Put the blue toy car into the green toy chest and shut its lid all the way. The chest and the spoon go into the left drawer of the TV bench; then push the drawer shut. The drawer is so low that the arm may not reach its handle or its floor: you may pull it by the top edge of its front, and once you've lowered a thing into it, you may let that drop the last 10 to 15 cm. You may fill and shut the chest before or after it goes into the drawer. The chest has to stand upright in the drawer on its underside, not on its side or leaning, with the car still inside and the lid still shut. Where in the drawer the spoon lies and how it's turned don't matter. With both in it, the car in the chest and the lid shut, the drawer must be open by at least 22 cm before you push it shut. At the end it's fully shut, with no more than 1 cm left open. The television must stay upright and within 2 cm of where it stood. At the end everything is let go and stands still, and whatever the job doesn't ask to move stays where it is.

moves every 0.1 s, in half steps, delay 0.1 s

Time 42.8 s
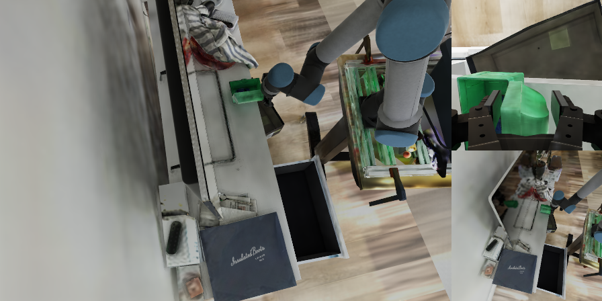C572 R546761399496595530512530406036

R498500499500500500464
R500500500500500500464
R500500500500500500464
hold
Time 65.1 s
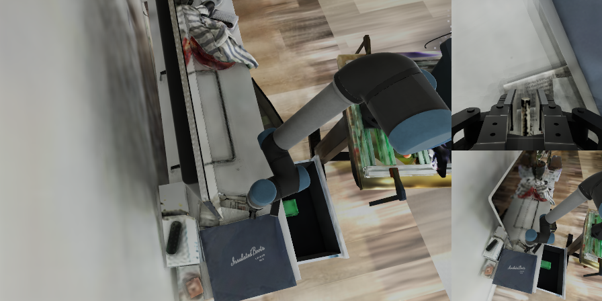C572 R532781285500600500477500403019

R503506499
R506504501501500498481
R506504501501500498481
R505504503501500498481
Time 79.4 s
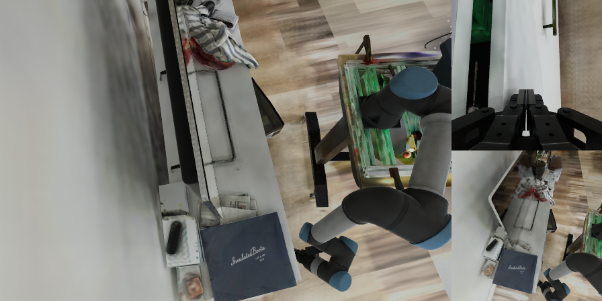C572 R585846239459584536591538516013

R552424469500500500537
R550426468499500502525
R538442476499500502512
R519468487
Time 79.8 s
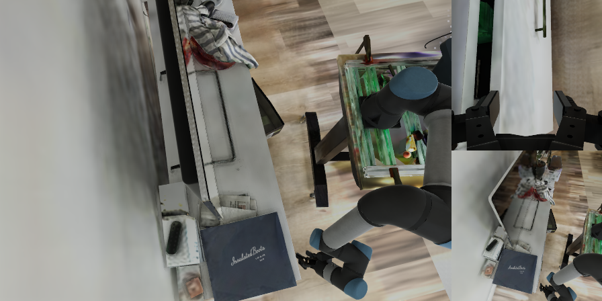C572 R594834235459583537591538516050

R509484491
R501494494
R501494494
R502494496
R502494496
R501496498
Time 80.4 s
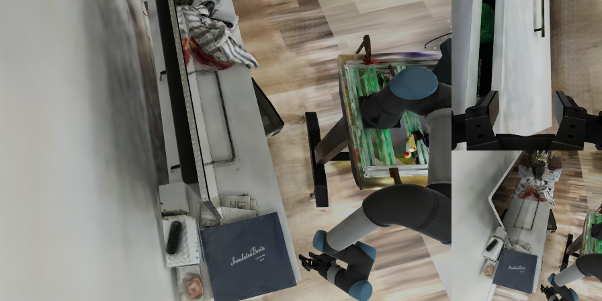C572 R595833234459583536591538516050

hold
hold
hold
hold
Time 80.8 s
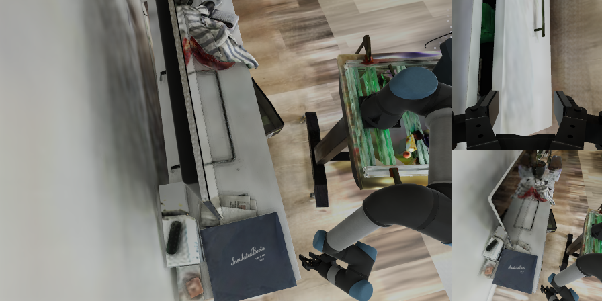C572 R595832234459584536591538516050

hold
hold
hold
hold
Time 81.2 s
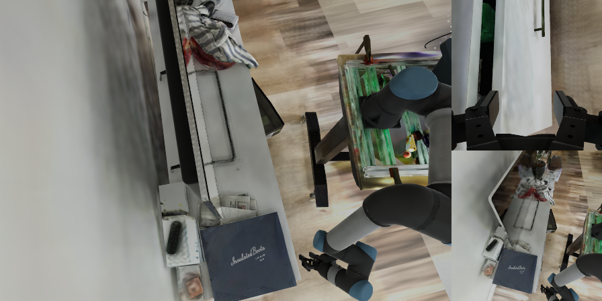C572 R595832234459584536591538516050

hold
hold
hold
hold
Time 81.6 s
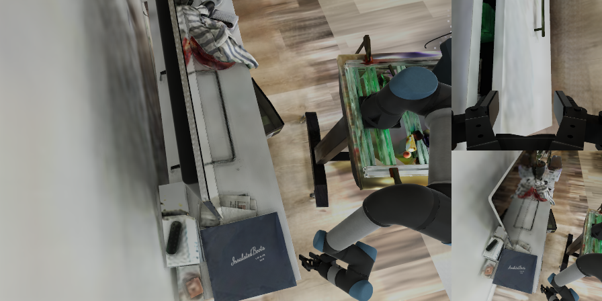C572 R595832234459584536591538516050

done
